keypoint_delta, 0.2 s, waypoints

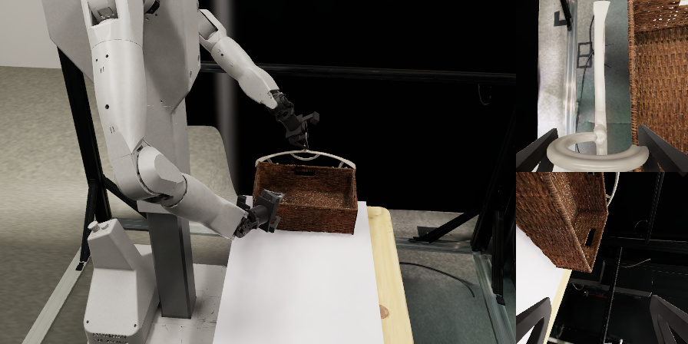R 68 1051 1337, 62 26 74, 17 -96 20, 80. L 185 1054 1753, 55 83 12, -11 22 -97, 63. Base. Camera 1277, 0 56 83, 100 0 0

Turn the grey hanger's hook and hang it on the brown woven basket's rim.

R501500500500505500501496501 L507516509501497501502503487 B500501500
